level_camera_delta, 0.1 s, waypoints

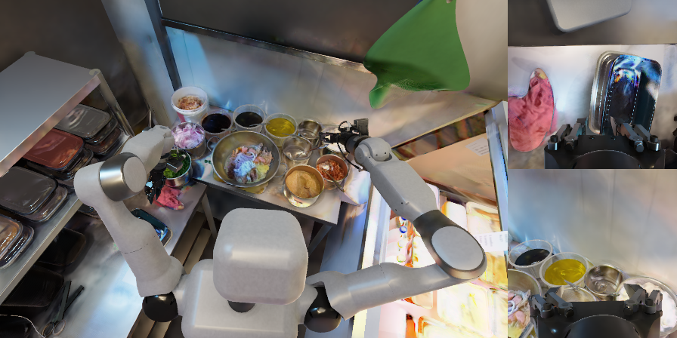R 333 827 725, -20 58 79, 97 1 24, 88. L -384 980 473, -26 90 -34, -34 -41 -85, 35. Camera 1141, 2 84 54, 100 -2 0

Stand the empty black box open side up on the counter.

L494517485492514508500
